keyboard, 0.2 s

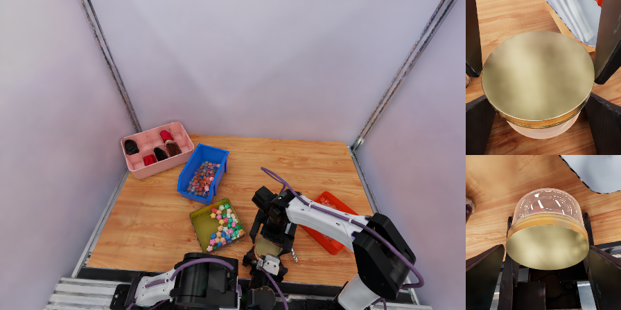R 134 786 264, -2 100 1, 91 2 -41, 91. L 133 831 249, 34 9 94, 94 4 -35, 91. Camera 849, 1 75 66, 100 -2 0

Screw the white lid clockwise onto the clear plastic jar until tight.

R> d3 r5 s4 k1 l1 L> a1 w1 q1
